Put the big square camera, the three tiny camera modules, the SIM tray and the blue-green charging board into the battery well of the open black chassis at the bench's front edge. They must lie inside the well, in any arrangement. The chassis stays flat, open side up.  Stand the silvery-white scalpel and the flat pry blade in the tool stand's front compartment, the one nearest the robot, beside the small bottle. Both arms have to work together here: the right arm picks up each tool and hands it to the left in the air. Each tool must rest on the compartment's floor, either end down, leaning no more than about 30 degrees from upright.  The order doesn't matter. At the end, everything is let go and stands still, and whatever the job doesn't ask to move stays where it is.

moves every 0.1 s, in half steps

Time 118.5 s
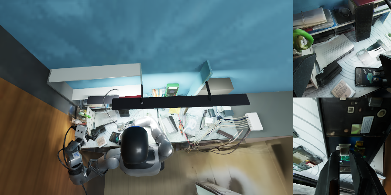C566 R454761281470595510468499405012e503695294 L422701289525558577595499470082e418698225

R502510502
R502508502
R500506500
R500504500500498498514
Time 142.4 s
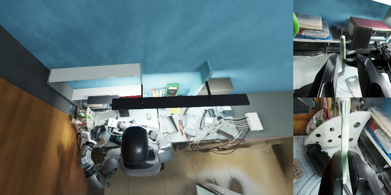C566 R429728303407529522518484597007e514721283 L426716295526521594594473480021e435719217

R493490489
R493488489
R493488489503498504494
R495488491
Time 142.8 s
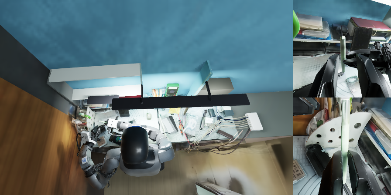C566 R428727302407528522518483597007e514721283 L425716295526521594594473480021e435719217

R497490494
R498496496
hold
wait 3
L500494518
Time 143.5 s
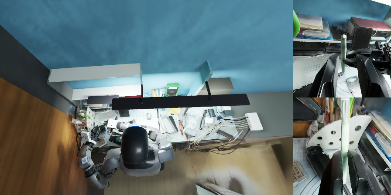C566 R428726302406527522518483597007e514721283 L425716295526521594594473480021e435719218

L502490536502502500500
L504490547
L503494545502500496500
L503498527
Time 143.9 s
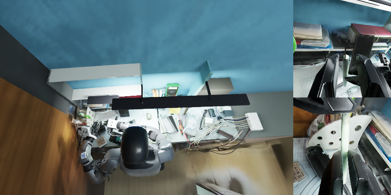C566 R428727302406527522518483597007e514721283 L425713303526519595594474479021e430720223

L503502510
L502502502498500500479
L502502500498500500479
L502500500500502500492
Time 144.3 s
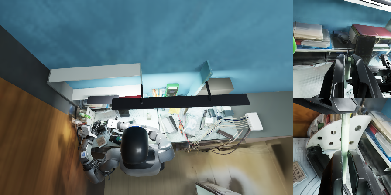C566 R428727302406527522518483597007e514721283 L425714303526519595594474480007e430720224

L504500500500502500494
L504500500500502500494
L504500500500502500494
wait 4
R500500500500498500516
R500498500500500500516
R500500502500500500512
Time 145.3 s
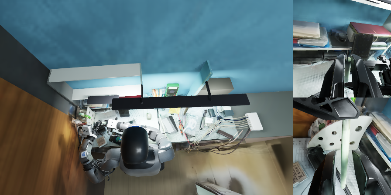C566 R428726301406527521517483597021e514721283 L426714303528520594594473478007e430720224

L494498501
L494498501
L494498501
L496498502
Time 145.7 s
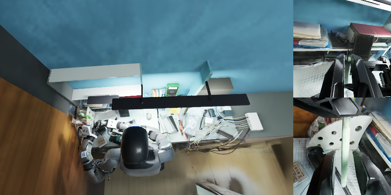C566 R428726302406527521517483597022e515721283 L426714303527519594594473478007e430720224

R523494497
R545490491
R573492481495490487500
R584498472491480475500
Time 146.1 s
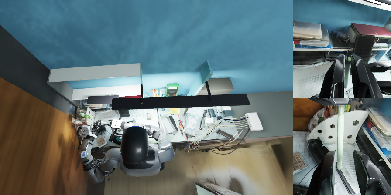C566 R437726301407532520515482597022e521721285 L426714303527520594594473479007e430720224

R596516469487466454496 L475502489497488506494
R601528468483458442500 L452504478493476511494
R604540470486452434500 L420506464489460521494
R604544470488450432500 L403508454487452525494
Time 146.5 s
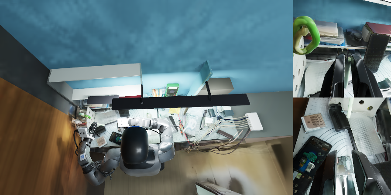C566 R455730297422563496483486598019e530711294 L416715299510525596598480495007e431718221

R598544476498448437500 L393508449484448528494
R591548479503446442500 L391506449484446528494
R582546486512444451500 L409506457487456523494
R577544493519440456500 L428506465490464517494
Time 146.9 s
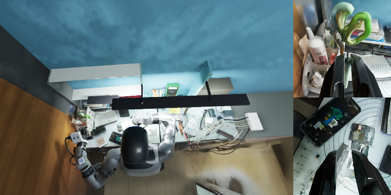C566 R470737293453585477447494584019e534697300 L400716292479531593597495523007e432717218

R573544497527436459500 L457504477493480509494
R568544500533434464500e497470506 L479502487495490505494
R563544500536432468500e496482503 L491504491
R556542501540432473500 L495502495
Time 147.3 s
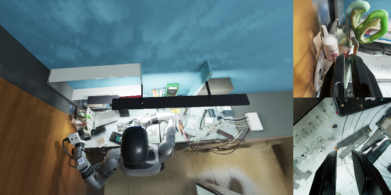C566 R482745291482597481416495554019e533691301 L396716290473532591596498529007e432717218

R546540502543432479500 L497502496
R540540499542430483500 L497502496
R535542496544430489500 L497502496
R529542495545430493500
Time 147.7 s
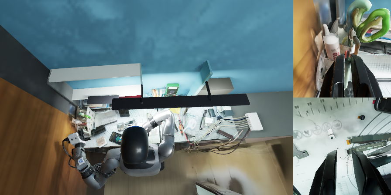C566 R488752290496600503401495511019e529688302 L396716290472533590596499530007e432716217

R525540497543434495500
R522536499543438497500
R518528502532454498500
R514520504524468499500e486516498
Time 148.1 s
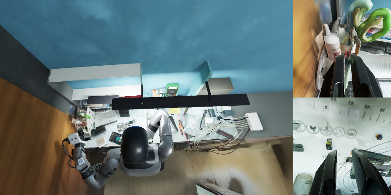C566 R491758288493597522404499473019e522688302 L396716290472533590595499530007e432716217

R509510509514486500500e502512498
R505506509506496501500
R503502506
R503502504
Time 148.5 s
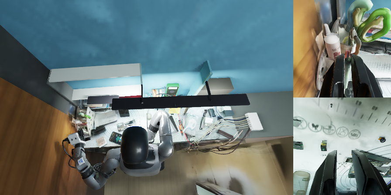C566 R492758288491596525405500468019e522689302 L396716290472533590595500530007e433716217

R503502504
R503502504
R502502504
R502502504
